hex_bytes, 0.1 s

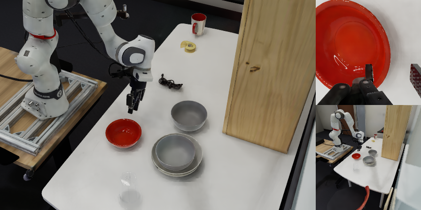R -113 1305 1294, -18 91 -38, 40 42 82, 46. Camera 1406, 0 70 71, 100 0 0

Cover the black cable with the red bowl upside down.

80180484980080080078D
